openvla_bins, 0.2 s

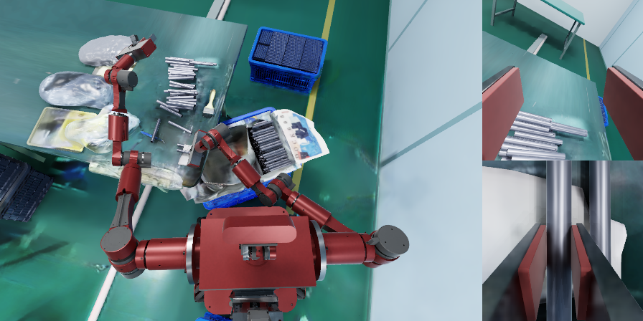R -239 -38 1178, -39 10 91, 21 -96 20, 15. L -411 -539 1075, 27 -78 56, 88 -3 -47, 50. Camera 1124, -1 -35 -94

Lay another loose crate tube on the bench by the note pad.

127 129 130 128 128 128 0 128 128 128 128 128 128 140
